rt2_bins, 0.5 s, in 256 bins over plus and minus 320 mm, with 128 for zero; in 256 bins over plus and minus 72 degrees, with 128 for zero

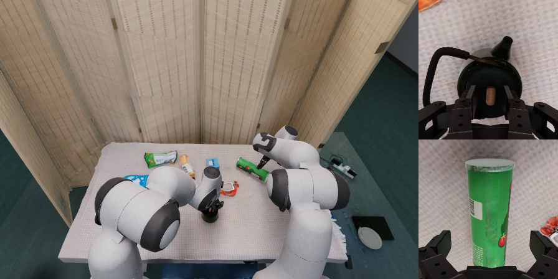R 648 -311 137, 14 21 -97, -81 58 1, 85. L 395 -6 84, 0 0 -100, -27 -96 0, 29. Camera -96 21 1134, 68 -2 -73, -1 -100 2

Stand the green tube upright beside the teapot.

0 135 138 93 128 128 128 0 127 128 148 128 128 128 105
